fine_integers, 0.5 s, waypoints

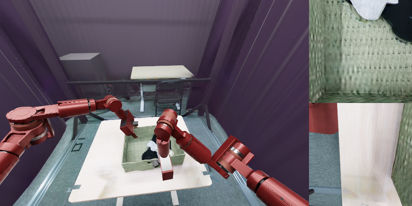R 308 -53 174, 1 -8 -100, 99 14 0, 74. L 537 125 172, 6 -36 -93, -99 -14 -1, 74. Base. Head 0 36. Camera 74 -2 741, 81 0 -58, 0 -100 0
30827,-5310,17353,20249,23201,-840,7400,53669,12497,17170,21624,-18846,4185,7379,0,0,0,0,6206

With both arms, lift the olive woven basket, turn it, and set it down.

30776,-5255,17413,20277,23175,-838,7400,53617,12600,17120,21565,-18872,4224,7397,2454,97,-26,0,6203
